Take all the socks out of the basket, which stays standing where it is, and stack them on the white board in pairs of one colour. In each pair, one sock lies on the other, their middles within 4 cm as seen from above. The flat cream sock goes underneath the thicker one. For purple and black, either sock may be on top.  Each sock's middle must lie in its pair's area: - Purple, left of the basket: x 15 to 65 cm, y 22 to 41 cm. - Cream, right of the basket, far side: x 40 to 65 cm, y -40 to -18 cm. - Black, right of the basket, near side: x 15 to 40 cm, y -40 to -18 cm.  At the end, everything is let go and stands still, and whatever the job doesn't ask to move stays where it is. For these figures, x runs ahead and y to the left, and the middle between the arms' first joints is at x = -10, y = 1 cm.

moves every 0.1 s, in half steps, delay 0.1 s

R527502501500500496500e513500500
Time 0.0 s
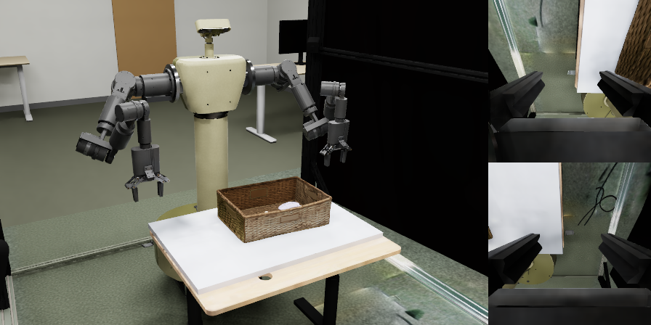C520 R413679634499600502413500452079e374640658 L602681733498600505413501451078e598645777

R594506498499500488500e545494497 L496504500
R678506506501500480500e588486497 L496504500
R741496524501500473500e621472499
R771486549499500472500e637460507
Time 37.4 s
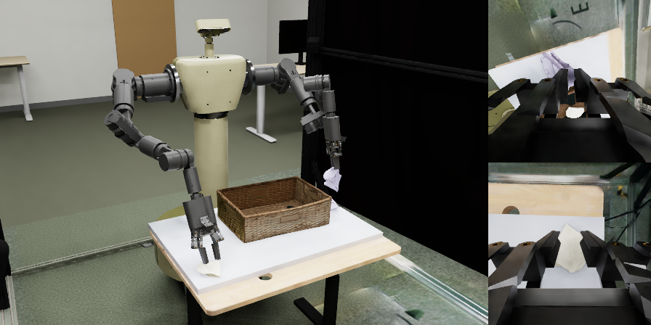C520 R475706578525590464414503449031e398621652 L597678696514598489527486405008e593631758

L504520505
hold
hold
hold
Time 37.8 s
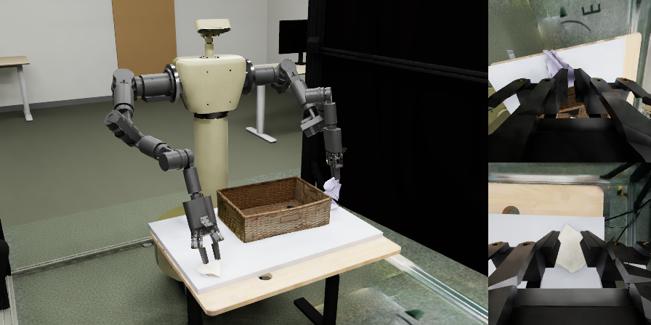C520 R475706578525590464414503449031e398621652 L597680697514599490528487405008e594635762

hold
hold
L494534520504498502492e499520515
L477608565515498506492e492560548
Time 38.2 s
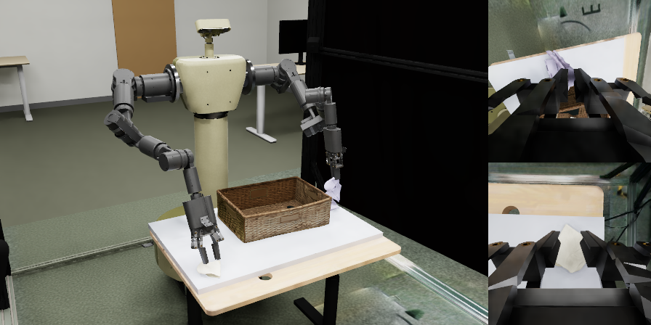C520 R475706578525590464414503449031e398621652 L597682697513599490528486405008e593638765

L460660605523500508492e485586576
L461632595520502506492e485570567
L482560547510500503492e492530532
L496512512
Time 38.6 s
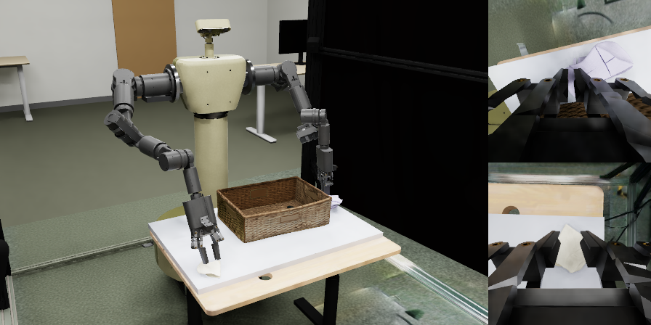C520 R475706578525590464414503449031e398621652 L590705713509600502528500404008e591649774

hold
hold
hold
hold
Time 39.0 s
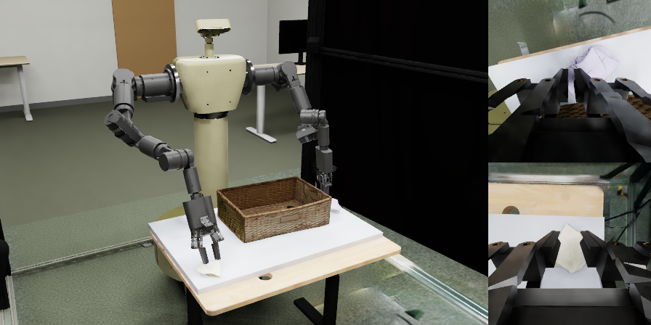C520 R475706578525590464414503449031e398621652 L590706714509600503528500404008e591649774

L500500500500500500525
L500500500500500500525
L500500500500500500522
L500500500500500500507
hold
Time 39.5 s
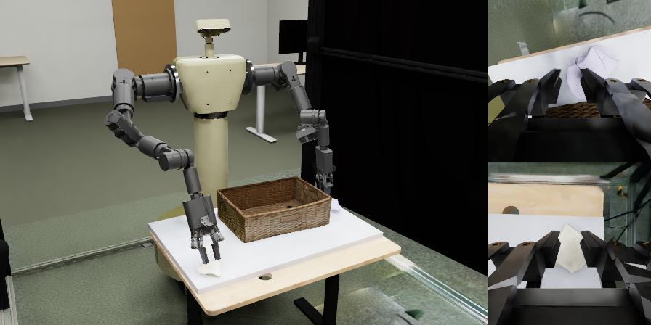C520 R475706578525590464414503449031e398621652 L590706714509600503528500404031e591649774

hold
hold
L498488499
L498476499
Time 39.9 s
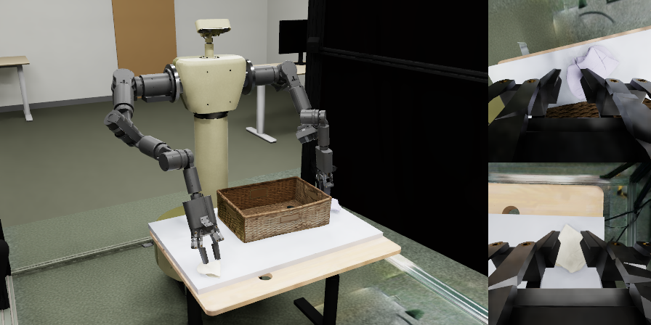C520 R475706578525590464414503449031e398621652 L590705714509600503528500404031e591649774

L498472499
L498472499
L500472500
L500470500
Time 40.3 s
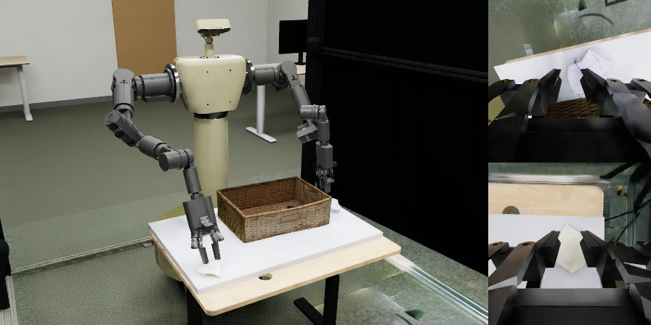C520 R475706578525590464414503449031e398621652 L590700714509600503528500404031e591647772

L498474499
L499476497500500500540
L499476497500500500540
L498486499500500500537
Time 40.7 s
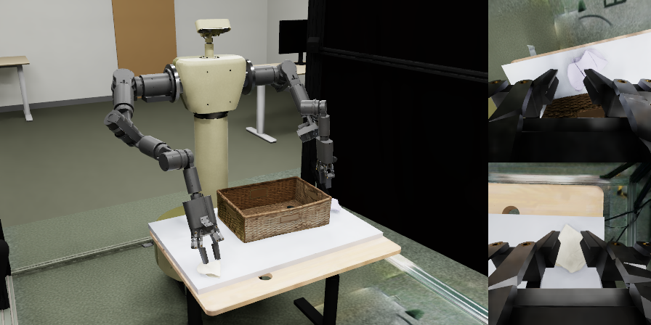C520 R475706578525590464414503449031e398621652 L590695714509600503529500404049e592645770

L500496500500500500518
L500500500500500500508
hold
hold
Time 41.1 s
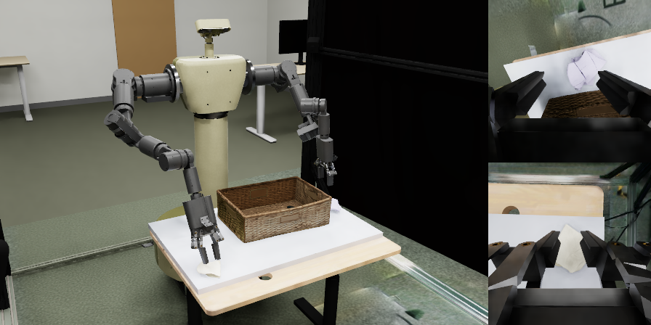C520 R475706578525590464414503449031e399620652 L590694713509600503529500404075e592645769

hold
R514492512502494501500e507494499
R548468546504478505500e524484502
R585438591506458510500e546470504
R608414628509442514500e562456508
R607400652508434515500e569446512
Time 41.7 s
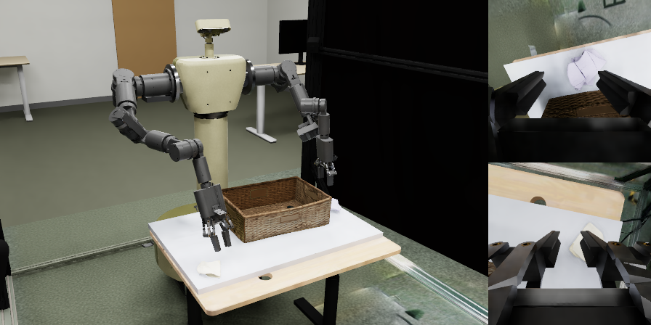C520 R489696595527593475432500426031e406615653 L590694713509600503529500404075e592645769

R592394660505430516500e566444517
R566404648502434517500e560448519
R542424620501446514500e549456519
R521452575502466510500e529472513
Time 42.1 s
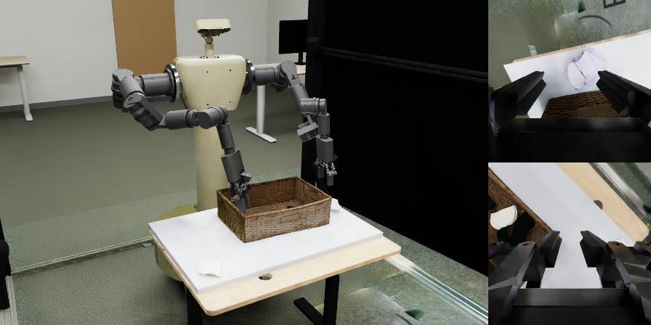C520 R504676626524596490474497403031e417606656 L590694713509600503529500404075e592645769

R509480530501488503500e512490507
R502496505
hold
hold
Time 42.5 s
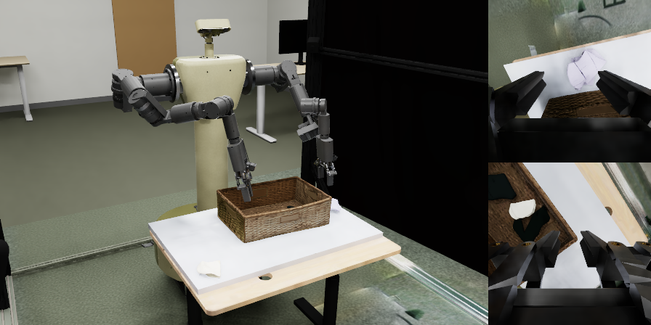C520 R505673630523597492480497402031e421605659 L590694713509600503529500404075e592645769

hold
R511550556501482507500e523526521
R532648682504440522500e564580571
R541696789507408529500e592612621
R525614695507444517500e556568582
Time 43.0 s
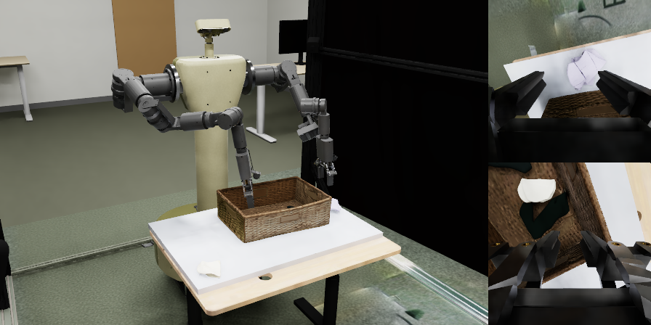C520 R510698662512599501518498402031e427614667 L590694713509600503529500404075e592645769

R512556622505468507500e530536554
R504528561501480503500e513520527
R503510529502492501500
hold
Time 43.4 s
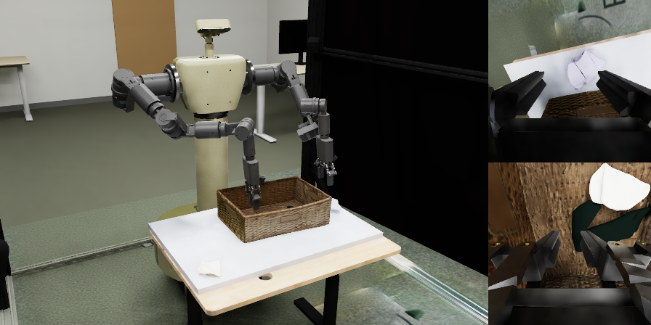C520 R511705678509600504533501405031e434622677 L590694713509600503529500404075e592645769

hold
hold
hold
R501512498
R504524497
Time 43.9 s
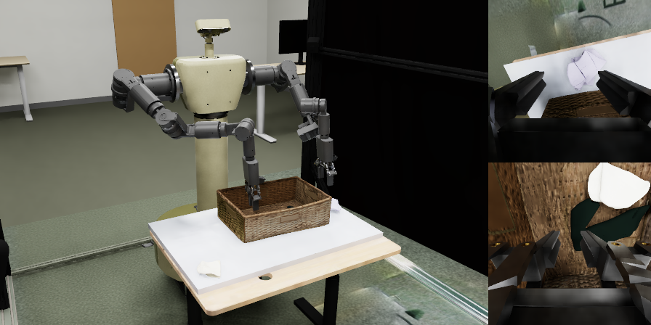C520 R511706677509600504532501405031e434622677 L590694713509600503529500404075e592645769

R505528498
R504524500
R503522499500498500500
R504520497
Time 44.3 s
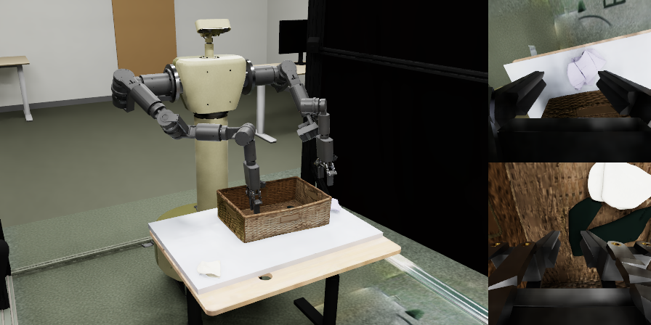C520 R512711677509600504533501406031e435623679 L590694713509600503529500404075e592645769

R504518497
R503516499
R503514499
R503508499
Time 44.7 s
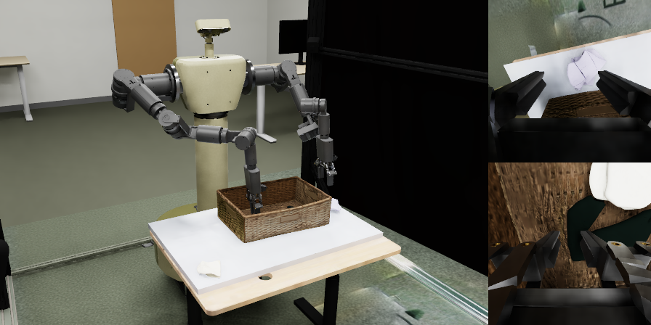C520 R513714677509600504533501406031e436623680 L590694713509600503529500404075e592645769

R500504500500498500469
R500502500500498500469
R500500500500500500479
R494506494499500502492
